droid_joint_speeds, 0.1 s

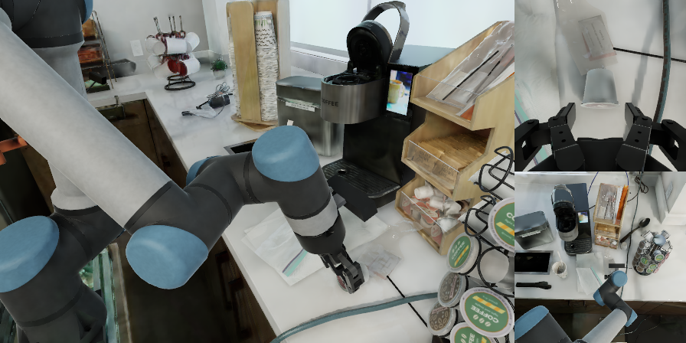R joints -227 -82 127 -149 -75 -44, 484 -222 44, 36 0 -93, -1 -100 0, 58. Camera 208 -551 488, 34 81 -48, 90 -42 -8

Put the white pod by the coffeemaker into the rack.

[-0.05, -0.04, 0.08, -0.11, 0.07, -0.06, 0.32]
